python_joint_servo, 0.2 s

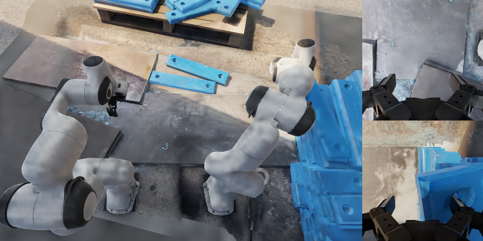R joints -29 20 -7 -101 -21 131 -65, 531 -726 258, -1 -38 -93, -6 -92 38, 85. L joints -1 -41 0 -153 1 111 46, 329 274 311, 0 1 -100, -100 3 0, 85. Camera -172 -43 1160, 45 -1 -89, 1 -100 2
right.servo_j([-0.509, 0.352, -0.126, -1.760, -0.369, 2.294, -1.130])
right.gripper.move(0.085)
left.servo_j([-0.016, -0.713, 0.008, -2.663, 0.016, 1.944, 0.796])
left.gripper.move(0.085)

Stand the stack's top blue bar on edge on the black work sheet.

right.servo_j([-0.528, 0.319, -0.119, -1.802, -0.384, 2.336, -1.241])
